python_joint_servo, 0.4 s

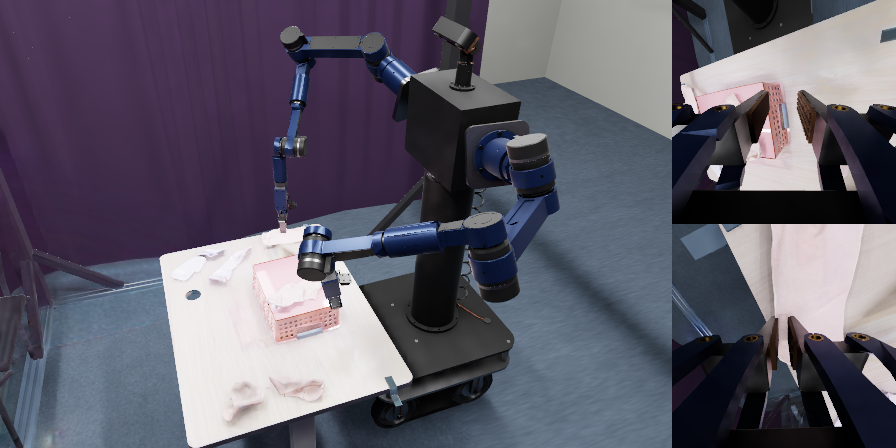R joints -30 39 -98 -104 -52 83, 402 -362 23, 2 4 -100, 35 93 4, 8. L joints 12 41 -75 56 -70 -19, 415 240 188, -24 -33 -91, 11 93 -36, 29. Camera 774 1242 1159, -28 -78 -56, -94 34 0
right.servo_j([-0.532, 0.681, -1.716, -1.821, -0.903, 1.441])
right.gripper.move(0.008)
left.servo_j([0.203, 0.721, -1.309, 0.969, -1.221, -0.329])
left.gripper.move(0.029)

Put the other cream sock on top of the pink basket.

right.servo_j([-0.512, 0.649, -1.741, -1.804, -0.903, 1.425])
right.gripper.move(0.000)
left.gripper.move(0.030)
